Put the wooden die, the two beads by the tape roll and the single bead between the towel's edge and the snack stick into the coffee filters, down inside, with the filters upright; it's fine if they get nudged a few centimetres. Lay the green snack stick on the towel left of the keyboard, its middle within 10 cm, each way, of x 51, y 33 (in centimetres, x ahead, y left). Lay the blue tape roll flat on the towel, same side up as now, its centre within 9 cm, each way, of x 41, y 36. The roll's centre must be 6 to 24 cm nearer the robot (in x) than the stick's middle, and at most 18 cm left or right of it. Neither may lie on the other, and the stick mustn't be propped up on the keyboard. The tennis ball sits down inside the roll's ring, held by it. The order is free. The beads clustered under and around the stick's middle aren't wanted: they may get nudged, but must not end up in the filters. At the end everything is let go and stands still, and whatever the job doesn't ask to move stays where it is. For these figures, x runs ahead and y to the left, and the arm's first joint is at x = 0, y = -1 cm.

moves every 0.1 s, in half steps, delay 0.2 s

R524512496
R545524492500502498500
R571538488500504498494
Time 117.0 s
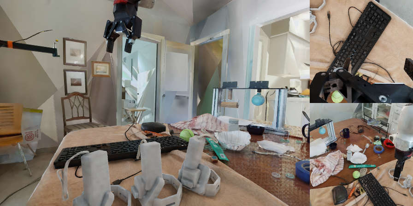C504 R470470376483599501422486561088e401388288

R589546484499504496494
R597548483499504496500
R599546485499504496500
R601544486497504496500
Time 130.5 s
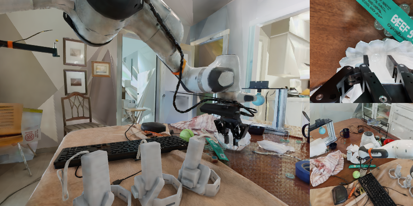C504 R580550403516598511449499586035e470453339

R505496507
R505498503
hold
R503500495
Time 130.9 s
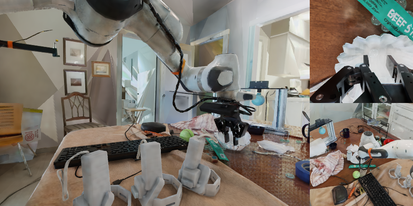C504 R581549405518598512451499587035e470453339

R503500495
R501500496
hold
hold
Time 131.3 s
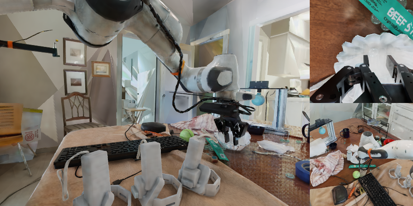C504 R582549405519598511451500587035e470454340

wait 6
R500474498
R500448498
R502424486500504502500
R501406471501510504500
R501416445499518508500
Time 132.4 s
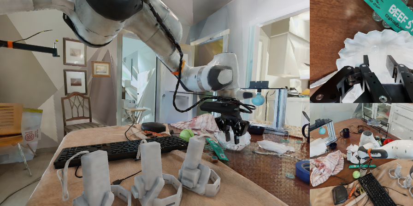C504 R583546405521597511451501587035e469453340

R498434421498526511500
R498462405498532514500
R498482397499536516500
R498496395501538516500
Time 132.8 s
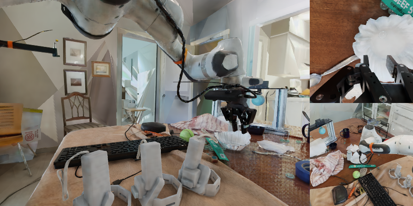C504 R587535399523597509459501591035e469448338

R498500397501540516500
R497500401503540516500
R496498405505542517500
R494500410505542517500
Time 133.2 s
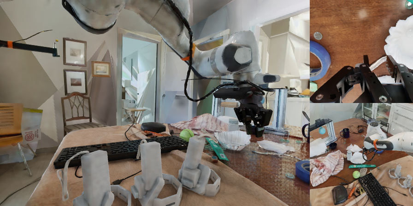C504 R592535381521598502480502598035e471445334

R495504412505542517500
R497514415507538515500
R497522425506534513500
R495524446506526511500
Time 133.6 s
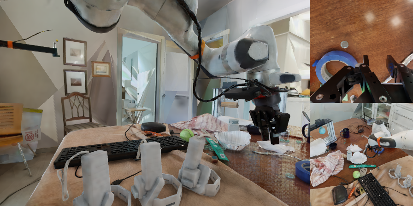C504 R595536367517598498501502600035e473445330

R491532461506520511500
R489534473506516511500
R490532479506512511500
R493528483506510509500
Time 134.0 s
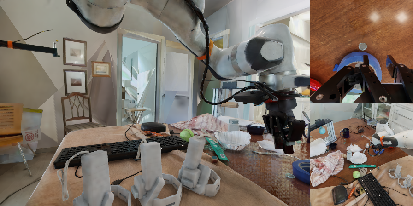C504 R596540358515599496513502599035e474446328

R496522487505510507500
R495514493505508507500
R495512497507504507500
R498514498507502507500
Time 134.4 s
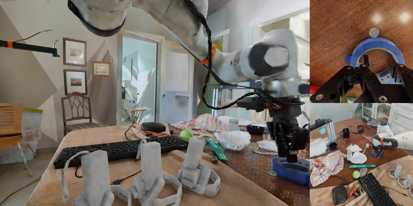C504 R596544355513599495517502599035e475448327

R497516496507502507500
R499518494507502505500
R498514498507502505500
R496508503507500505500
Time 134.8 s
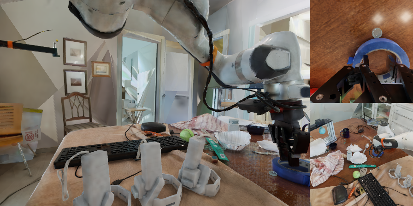C504 R596546354513599495518502598035e476449327

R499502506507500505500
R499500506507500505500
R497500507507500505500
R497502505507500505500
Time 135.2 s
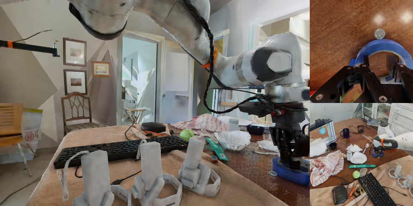C504 R596547353513599495518503598035e476450327

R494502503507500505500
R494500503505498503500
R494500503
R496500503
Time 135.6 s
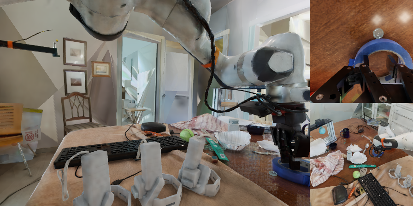C504 R596547353512599497520501598035e476451326

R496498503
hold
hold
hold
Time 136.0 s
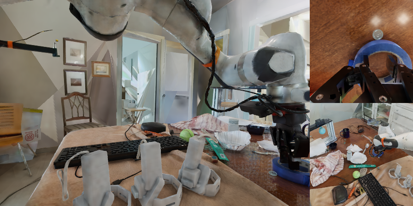C504 R596547354511599498519500598035e477451326

R492482501
R486468502
R461468509500494502500
R435474513498490502500
R427502513498486502500
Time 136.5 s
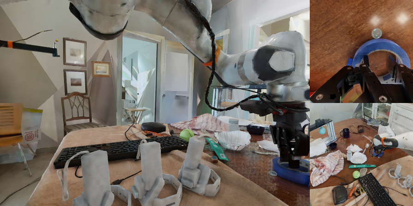C504 R596546354512599499518499598035e476449326

R433522510498486500500
R447530501498488500500
R466536494498492498500
R482532489499496496500
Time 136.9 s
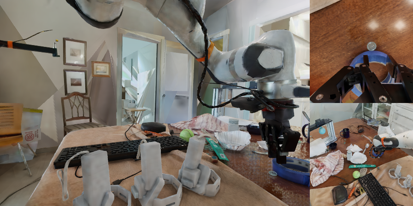C504 R589546357509600500511499599035e473443328

R490526492
R497522492499498494500
R499520496
R501520496
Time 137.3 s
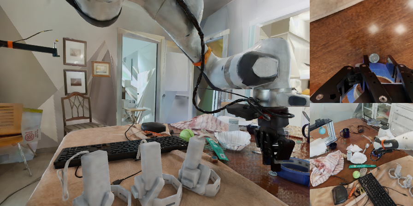C504 R586551357508600499509500600035e473442328

R505524495
R505522495
R507520495
R508518497
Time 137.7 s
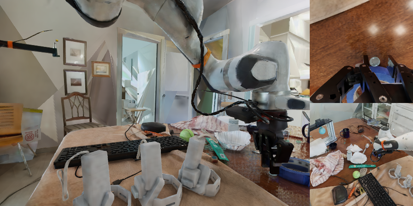C504 R585553357508600499508500600035e473443328

R508514497
R508510497
R508508497
R508508497
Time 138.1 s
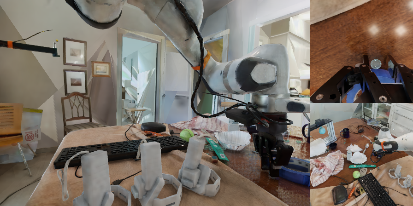C504 R585554357508600499508500600035e473443328

R508508497
R506508497
R502506498
R500504498
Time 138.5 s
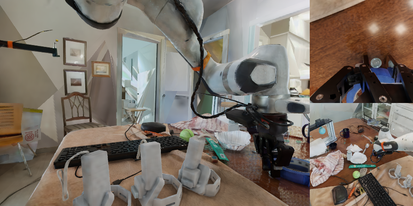C504 R586554356509600499508500600035e473444328

R498504498
R498504498
R498504498498500500466
R496504499498500500466
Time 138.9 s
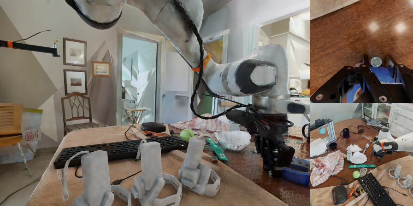C504 R587555356510599500508499600035e473444328

R495504497498500502470
R494506491498500502481
R494506491498500502483
R494506491498500502483
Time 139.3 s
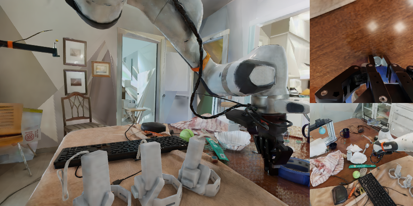C504 R587554357511599500508499600018e473443328

R494506491498500502483
R494506491
R494506491
R494506491
R494506491
R494506491
R494506491
R494506491
R494506491
R494506491
R494506491
R494506491
R494506491
R495480493
R495456495
R493414505498494500490
R491372516498490498490
R484364535498486498490
R475372553498482498490
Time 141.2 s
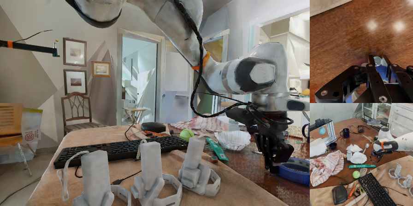C504 R588551358512599501507499600018e472442328

R469408568496480499490
R467442579496480499490
R468464585496480499490
R471476588496480499490
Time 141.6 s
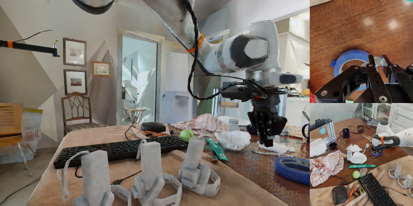C504 R587536367515599503498498600018e469435329

R479478589497478496490
R488478592499478494490
R494480594499478492490
R499484598498480490490
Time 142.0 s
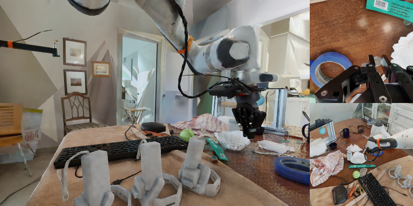C504 R581534380516599504488498599018e466434334

R503488599498480490490
R505500599498482490490
R507510598498482490490
R511526583498484490490
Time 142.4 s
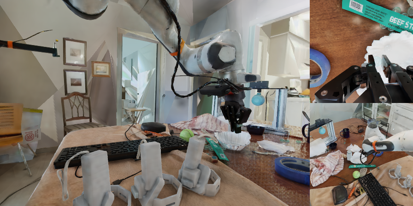C504 R578534394517598506478498598018e465436337

R514536569498488490490
R517536552499492492490
R519532537499494492490
R521524527501496494490
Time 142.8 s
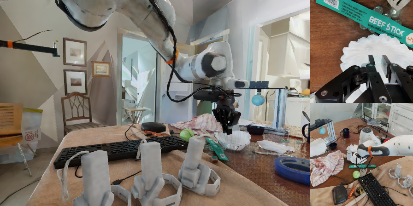C504 R576539405519598507471499596018e465443341

R520518523501498494490
R518510519
R515502518
R515500518
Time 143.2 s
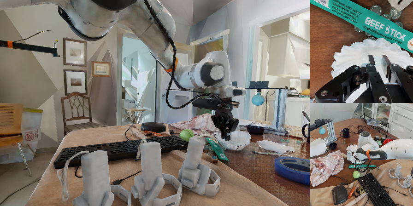C504 R576546407520598507470500595018e466448343

R515500518
R515502518
R515502518
R515498516
